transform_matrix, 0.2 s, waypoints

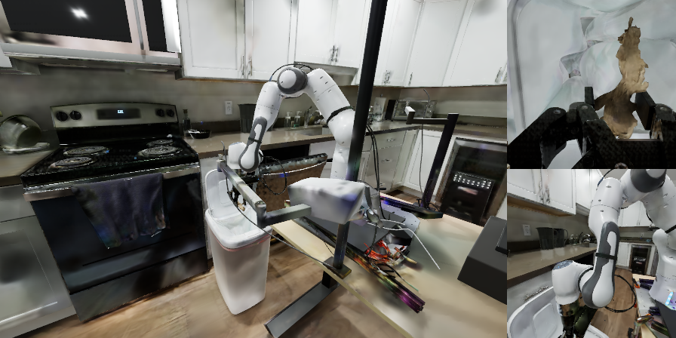R 393 310 -250, -12 0 -99, 11 99 -1, 43. Camera -461 827 323, 77 -54 -34, -58 -82 0
matrix: -0.987 0.114 -0.117 0.393 0.115 0.993 -0.001 0.310 0.117 -0.014 -0.993 -0.250; gripper: 0.043

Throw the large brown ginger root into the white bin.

matrix: -0.991 0.083 -0.104 0.392 0.082 0.997 0.011 0.315 0.105 0.002 -0.994 -0.254; gripper: 0.073
